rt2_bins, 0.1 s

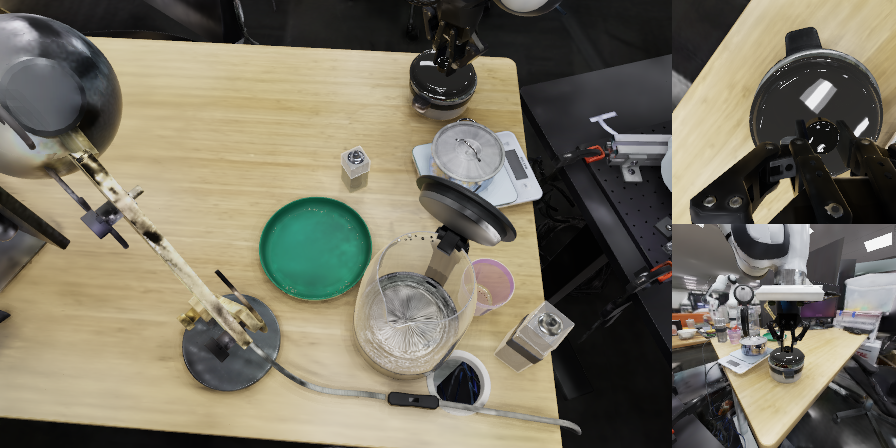R 399 -307 97, -1 -2 -100, -33 95 -1, 30. Camera 777 280 772, -13 -44 -89, -96 29 0

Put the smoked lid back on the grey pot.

0 128 128 128 128 128 128 255
